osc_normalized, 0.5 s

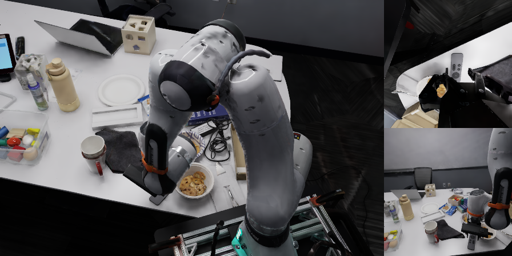R 304 237 69, 3 -3 -100, 80 60 0, 64. Camera -365 333 1159, 62 -20 -76, -29 -96 1

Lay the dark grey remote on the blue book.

[0.000, 0.001, -0.020, -0.004, -0.004, -0.004, -0.48]
